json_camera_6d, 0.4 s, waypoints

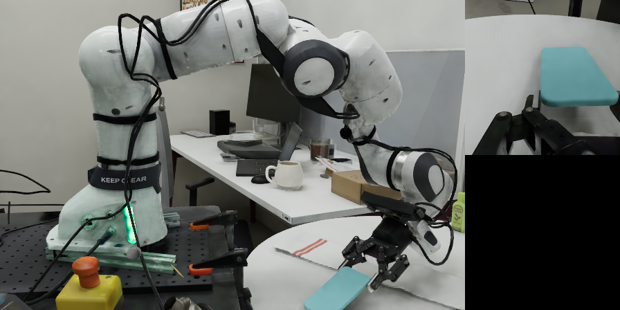R 258 266 928, -71 60 -38, -57 -16 81, 72. Camera 486, 0 -98 -20
{"arm": {"position": [0.258, 0.266, 0.928], "rotation": [-0.422, -0.787, -0.451, -0.569, -0.157, 0.807], "gripper": 0.072}}

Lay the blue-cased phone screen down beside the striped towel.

{"arm": {"position": [0.267, 0.288, 0.934], "rotation": [-0.411, -0.787, -0.460, -0.581, -0.163, 0.798], "gripper": 0.031}}
